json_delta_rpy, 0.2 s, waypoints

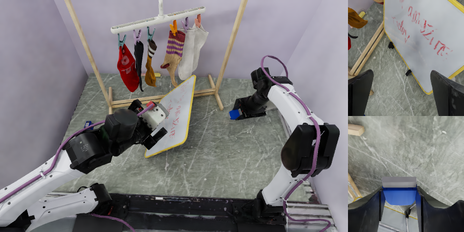R 381 -241 143, 23 3 -97, -94 -24 -23, 43. L 225 126 281, 78 -46 -41, -61 -71 -35, 83. Camera -126 46 831, 57 0 -82, 4 -100 3

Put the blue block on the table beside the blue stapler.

{"right": {"position": {"x": -26.6, "y": 17.5, "z": 64.4}, "rotation": {"roll": 2.8, "pitch": -7.6, "yaw": 0.4}, "grip": 0.00}, "left": {"position": {"x": -6.4, "y": -46.2, "z": 26.9}, "rotation": {"roll": 4.7, "pitch": -2.2, "yaw": -3.6}, "grip": 0.95}}
